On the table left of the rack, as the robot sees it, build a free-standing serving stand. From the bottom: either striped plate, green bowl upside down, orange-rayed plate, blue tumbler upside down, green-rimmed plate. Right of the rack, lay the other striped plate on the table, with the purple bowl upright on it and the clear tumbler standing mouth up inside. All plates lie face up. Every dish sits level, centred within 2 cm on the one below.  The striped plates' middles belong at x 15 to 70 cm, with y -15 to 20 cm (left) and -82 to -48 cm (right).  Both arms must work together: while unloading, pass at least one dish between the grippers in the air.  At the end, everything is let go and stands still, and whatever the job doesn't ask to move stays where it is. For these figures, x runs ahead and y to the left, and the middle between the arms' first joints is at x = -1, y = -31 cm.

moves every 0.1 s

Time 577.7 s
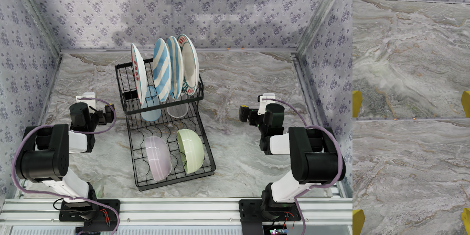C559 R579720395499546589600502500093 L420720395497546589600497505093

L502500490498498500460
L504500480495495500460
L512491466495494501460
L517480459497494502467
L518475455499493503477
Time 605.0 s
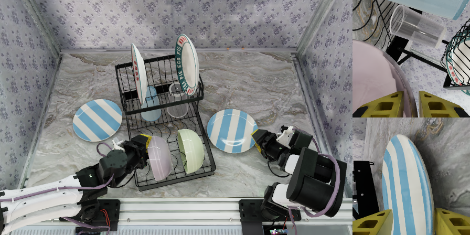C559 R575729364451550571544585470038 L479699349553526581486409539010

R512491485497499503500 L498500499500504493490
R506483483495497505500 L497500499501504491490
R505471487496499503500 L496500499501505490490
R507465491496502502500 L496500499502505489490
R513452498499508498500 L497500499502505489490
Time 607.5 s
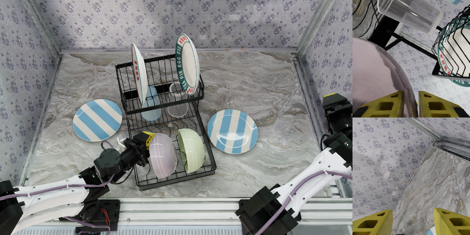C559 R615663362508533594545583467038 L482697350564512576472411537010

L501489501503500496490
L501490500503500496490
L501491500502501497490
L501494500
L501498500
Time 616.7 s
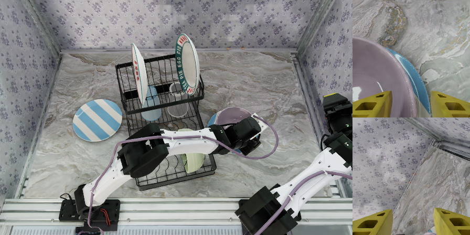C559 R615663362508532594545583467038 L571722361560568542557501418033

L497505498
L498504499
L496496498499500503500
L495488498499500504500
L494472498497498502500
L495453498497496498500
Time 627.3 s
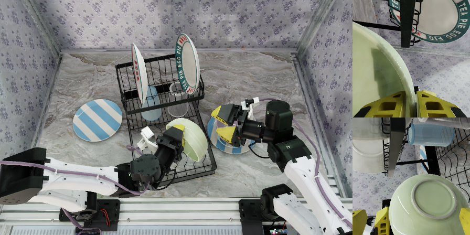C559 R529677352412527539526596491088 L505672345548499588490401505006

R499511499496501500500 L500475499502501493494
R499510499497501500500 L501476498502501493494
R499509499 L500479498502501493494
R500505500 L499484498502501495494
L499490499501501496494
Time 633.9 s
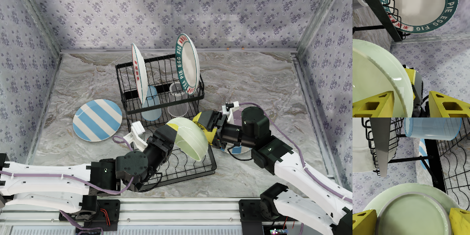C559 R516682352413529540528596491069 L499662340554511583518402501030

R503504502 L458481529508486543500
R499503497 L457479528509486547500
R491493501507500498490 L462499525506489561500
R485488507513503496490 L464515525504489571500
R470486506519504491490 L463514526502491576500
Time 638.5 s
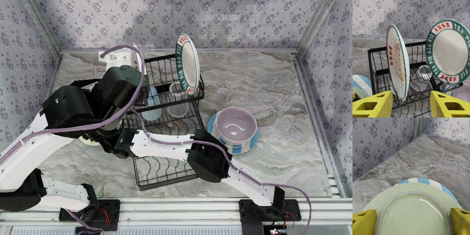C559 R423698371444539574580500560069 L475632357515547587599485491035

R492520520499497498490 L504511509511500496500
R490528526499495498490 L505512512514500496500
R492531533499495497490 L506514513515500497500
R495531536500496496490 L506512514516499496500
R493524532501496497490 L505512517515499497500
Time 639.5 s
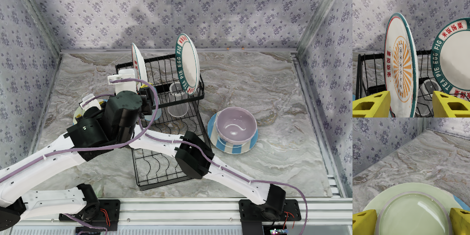C559 R415713386440537571577503563069 L475649368513526596598483491037

R503518505499498493490 L511506521502503500500
R504513505499498494490 L513510519501504501500
R505508505500498495490 L512509513500504502500
R505507504500498495490 L510507508500504502500
R505507504500498495490 L509505505500503502500
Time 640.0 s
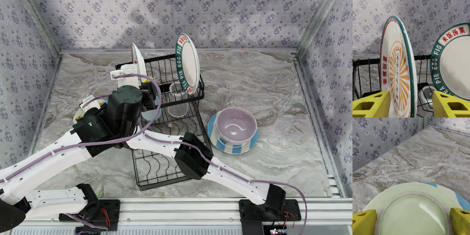C559 R414715386440538570577502564069 L476650372514524596598481490037

R505508504500498495490 L507505504500503502500
R505507504500499495490 L507507504499503503500
R504507502500499496490 L506507504499503503500
R503506500499499497490 L505507503499502503500
R502506498499499497490 L503505502
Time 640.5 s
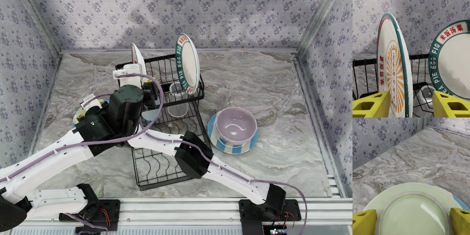C559 R415716388440538570576501565069 L477651373516525596598483488037

R502506498499500497490 L502502501
R502506498499500496490
R502506498499500496490
R502505498499500497490
R502505498499500497490
R502506498499500497490
R502505498499500497490
R502505498499500497490
R502505498499500497490
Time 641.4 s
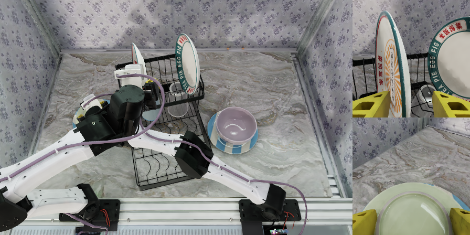C559 R415716388440539570576501565069 L478652373516525595598484488037

R502505498
R501505499
R501505499
R501504499
R501504499
R501504499
R501504499
R501504499
R501504499
R501504500
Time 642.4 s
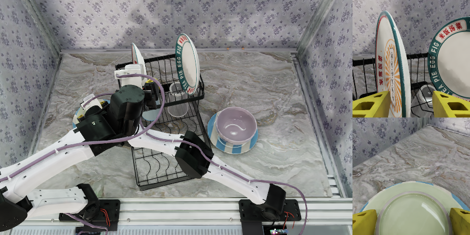C559 R415716388441540570576500565069 L478652373516525595598484488037

R500504500
R500504500
R500504500
R500504500500500499515 L499500500500500500462
R500503500500500499515 L499500500500500500462
R500502500500500500510 L499500499500500500485
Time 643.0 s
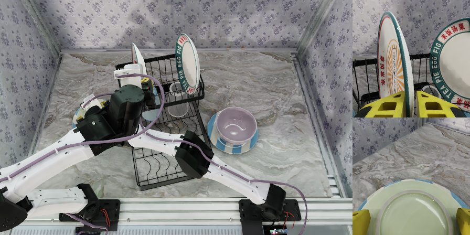C559 R416716388441541570576499565082 L477652374515525596598484489006

L502500499500501500495
L502500499500501500494
L502499499500501500494
R501491497 L502500499
R502481493500501502500 L502499499
R509471486502504502500 L502491499
R514461480504508504500 L502483499499501501494
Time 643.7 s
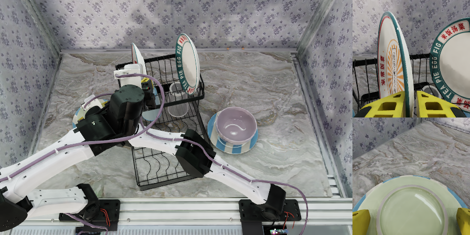C559 R419716386444544570577496564082 L477652374515525596598484489006

R522458467507512505500 L503464499502501503494
R525453458509515507500 L503445498506501504494
R529445447511516509500 L504426497511502504494
R531435442512516513500 L505410495516502501494
R538432449512513516500 L499413493517501502494
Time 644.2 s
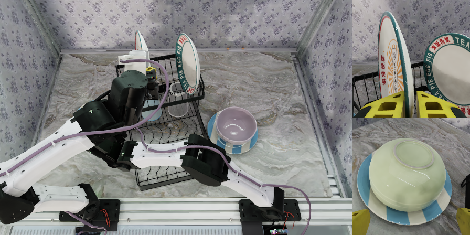C559 R432713362457546578580479556082 L481638374518524595598491484006

R544434460511511517500 L493425493516500504494
R551445481508508517500 L478447490514499514494
R554454496506506517500 L468461487512499522494
R559463511504503515500 L453475480511499527494
R561467519503501514500 L438480474511500528494
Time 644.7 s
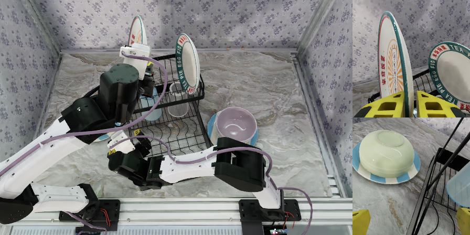C559 R454706351459541581580474554082 L479630372519521596597514478006

R565470525503499513500 L432496471510501528494
R565472525502496512500 L434514473507502529494
R564475521502493511500 L444531474504505530494
R561477518501491510500 L453542476501508532494
R561476514500490510500 L459541479502511530494
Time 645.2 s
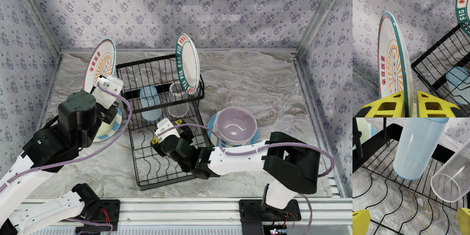C559 R494706361461545580580473554082 L452647361512529595581552474006

R560475510499490510500 L464536481504513528494
R559470505498489512500 L471526486507514524494
R559470500496489512500 L479519490509516522494
R557466496495489514500 L487512496511517520494
R554464493495488515500 L491506499513519519494
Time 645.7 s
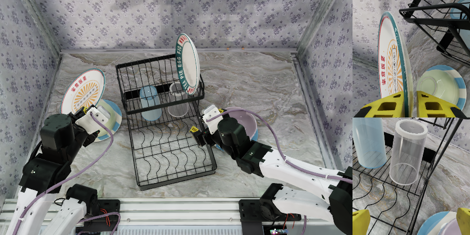C559 R526695366455543578582484555082 L435670355509540591561570463006

R546462490496488515500 L496503504516522521494
R540464488497487514500 L497499508519525523494
R533465490498488512500 L495500515523528530494
R530459495501490512500 L491500521525531536494
R521455499505492510500 L485504527525529537494
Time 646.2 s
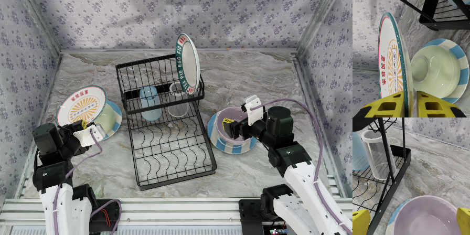C559 R550687367452542577585500553082 L425692357514548587537578450006

R513456500508494508500 L480509531522525535494
R500465498508493506500 L487509531520521528494
R494470498508493505500 L494507530518517521494
R492472499509494504500 L502495527519514515494
R494471501509495503500 L505487523518511511494
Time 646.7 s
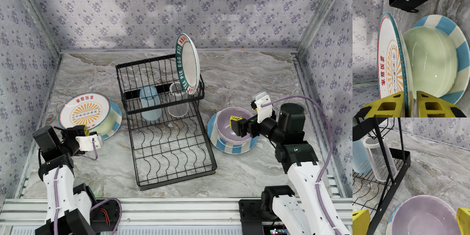C559 R553684366449542575584504555082 L419711363518551584515583446006

R495470502510496503500 L507483517515509508494
R496470503510497503500 L507479513513508506494
R496474503509497502500 L505478510512506505494
R497480503507498502500 L505478509511506504494
R499487503505499501500 L505478509511506504494
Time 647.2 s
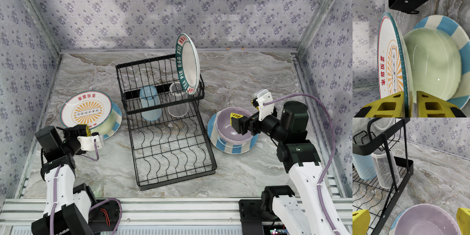C559 R552678366445536576582503558082 L419712364519550585512584448006

R500492502504500501500 L505477509511506504494
R500496502 L505478509511505504494
L504479509510504504494
L501482507508503504494
R501503500 L499486505506501503494
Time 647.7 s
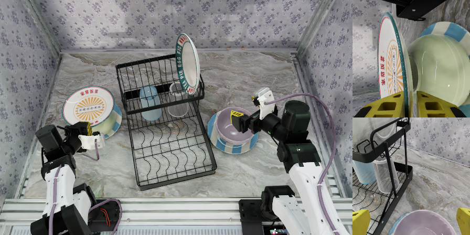C559 R552676367445533577581501558082 L421708366523545586508588453006

R501504500 L498490503504500502494
R501504500 L497493503503499501494
R501504500 L497495502
R501504500 L497497501
R501504500 L498499500
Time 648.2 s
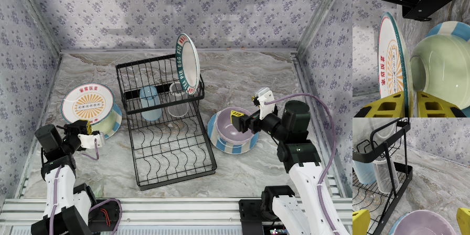C559 R552676367445533577582501558082 L421706367523542588506589456006

R500504500
R500504500 L500506500500500501494
R500504500 L500512500501500501494
R500504500 L500520499
R500503500 L501531496
R500503500 L502532495497500499494
R500503500 L502526496
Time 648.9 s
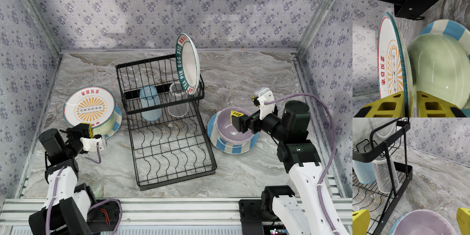C559 R552676367445533577582501558082 L421713367523542588506590456006

R500502500 L500514499
L500508499
L501507498
L501510496
L502512495497499499494
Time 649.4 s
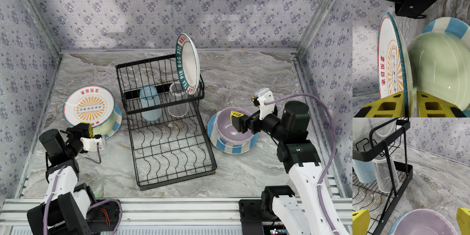C559 R552677367445533577582502558082 L421712367522540589504591459006

L502513495497500499494
L501512496497499499494
L501508498
L500503499
hold
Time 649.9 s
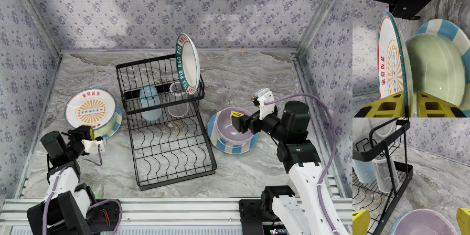C559 R552677367445533577582502558082 L421715366522541588505590457006

hold
hold
L499502500
L499502499
hold
L499502499
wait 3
L499501499499500500516
L499501499499500500517
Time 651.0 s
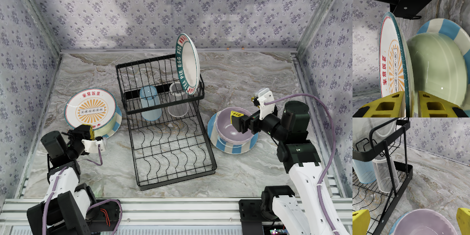C559 R552677367445533577582502558082 L421714367522540589504591459014

L500503499498500499513
L502509497495500498500
L502509497495500497500
L501509497495500498500
L501508487494501497500
L501505478493502496500
L500500470493501495500
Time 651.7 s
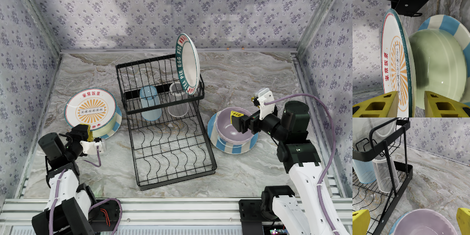C559 R552677367445533577582502558082 L420714365521540589503591459021

L502497466493501493500
L507497474490495489500
L512497482488489485500
L523494492489488484500
L524491497490486484500
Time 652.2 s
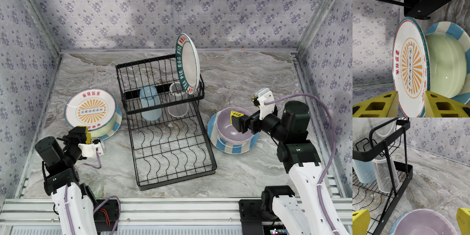C559 R552677367445533577582502558082 L424704359518539590509591459021

L522490500491484483500
L516488502493480482500
L512488503495477481500
L510487504498476480500
L509486505500473477500
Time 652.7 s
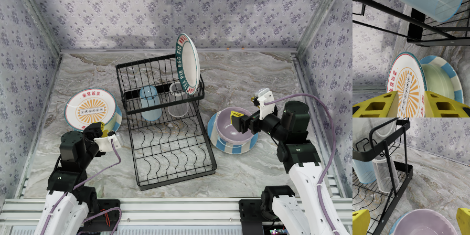C559 R552677367445533577582502558082 L439700359520541589530584455021

L509485506503472474500
L512484508506470468500
L513481510510467463500
L519485510510466458500
L523492508510466455500
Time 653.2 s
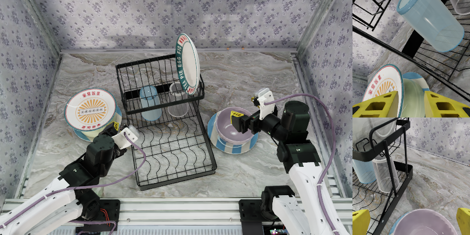C559 R552677367445533577582502558082 L454700359514537592564568463021

L525498506509465455500
L525499504509465455500
L527493507511466453500
L533485511515468451500
L534485517518470453500
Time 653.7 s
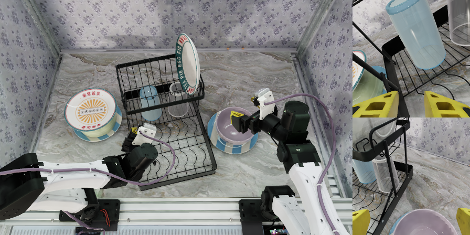C559 R552677367445533577582502558082 L470706361499533594592536489021

L533491521520472457500
L524500524519475466500
L518506525518478474500
L509505520514483482500
L503504516511487489500
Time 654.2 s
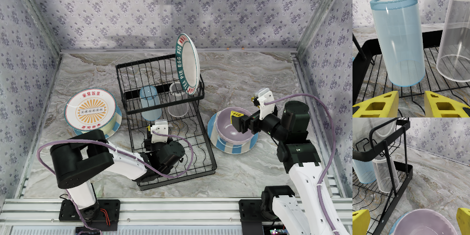C559 R552677367445533577582502558082 L482712369487521597599508512021

L495498510508489492500
L492496506506491495500
L492495502504493497500
L491497501504494499500
L491498501503494500500
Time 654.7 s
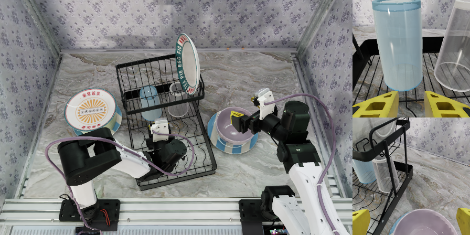C559 R552677367445533577582502558082 L483712371484518597599501516021

L491498501503494501500
L492500501502495502500
L495501501501497501500
L497501501
L499500500
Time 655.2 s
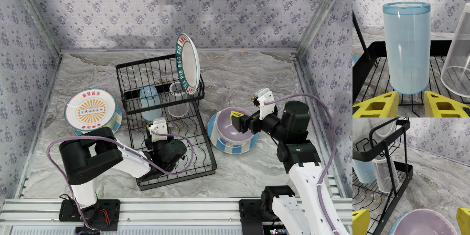C559 R552677367445533577582502558082 L481711371479516597598502521021

hold
hold
hold
L499502504500500501540
L498504509501500501540
L496507514501501501540
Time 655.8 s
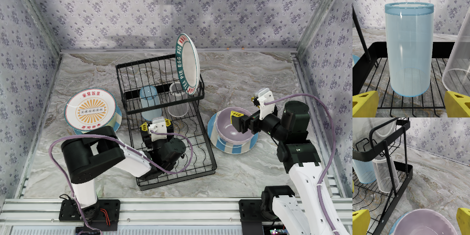C559 R552677367445533577582502558082 L480712373477515596597500523065

L496507517501502502527
L496508519501503502516
L497509519501504502500
L497510520501505502500
L499508521501506502500
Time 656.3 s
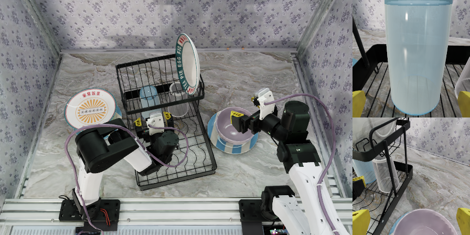C559 R552677367445533577582502558082 L476715381474512596596501526086

L500506524501507502500
L502504525501507501500
L504501527501507500500
L506499529501507500500
L507499526500507500500
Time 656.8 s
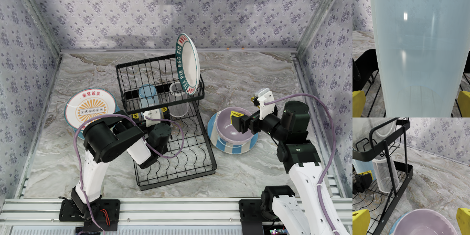C559 R552677367445533577582502558082 L473717391474511596596500526086

L506500522500507501500
L507501513499507501500
L508502507499506502500
L509501503499506502500
L509501502499506502500
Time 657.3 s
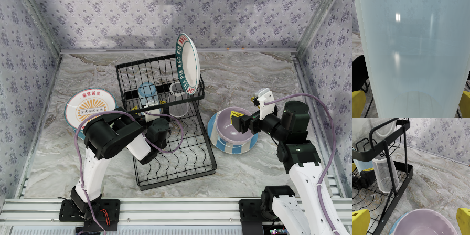C559 R552677367445533577582502558082 L472717395475511596597500525086

L508501502499506501500
L508501502499505501500
L506501501499504501500
L504500501
L503500500
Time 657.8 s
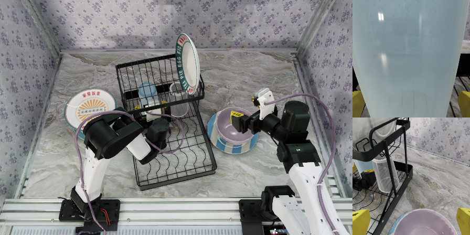C559 R552677367445533577582502558082 L474718396479512597598502521086

hold
hold
hold
hold
L500500500500500500460
L500500500500500500460
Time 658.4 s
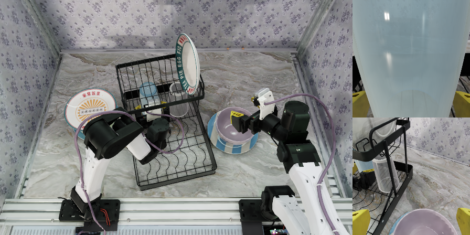C559 R552677367445533577582502558082 L474718396479512597598502521076

L500500500500500500460
L500500500500500500460
L500500500500500500460
L500495498
L500490497
L502490485499499500490
L503490474497498500490
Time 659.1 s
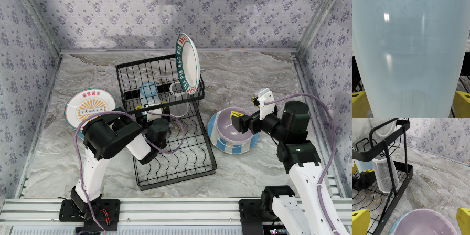C559 R552677367445533577582502558082 L474718396479512597598503520076

L504490461497498499490
L503491454497497498490
L498495452496495499490
L494497453496494500490
L490497455496493501490
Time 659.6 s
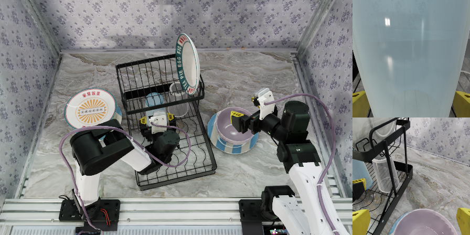C559 R552677367445533577582502558082 L481715379484518597599501516076

L487497457497492503490
L485495462498492503490
L485492466499493504490
L486488471500493503490
L489483474502493502490
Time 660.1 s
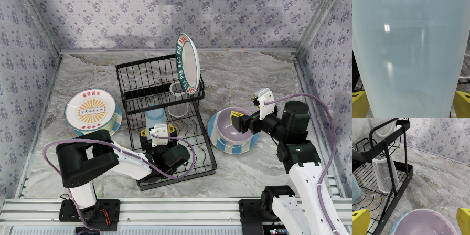C559 R552677367445533577582502558082 L482715366483524596599503517076

L489481476503494502490
L488481476503495503490
L486479475504497507490
L487475474504499510490
L484470467504505518490
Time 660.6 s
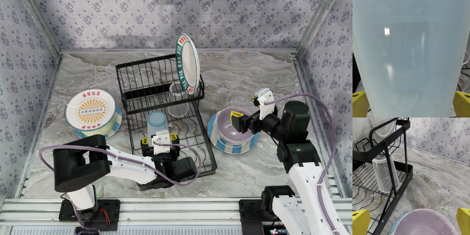C559 R552677367445533577582502558082 L484713357484527595599505515076

L481465461505511524490
L477461458506514526490
L473460458506515526490
L463464467507511522490
L457465476507508516490
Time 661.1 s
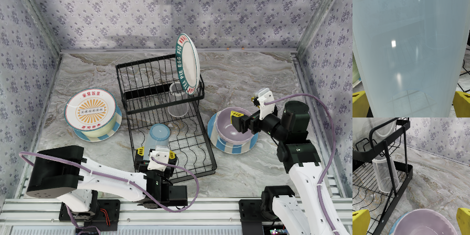C559 R552677367445533577582502558082 L482704340499528596597522495076

L446465491507502507490
L438467500506497501490
L435471509506494498490
L439475514505494498490
L445480518505494499490
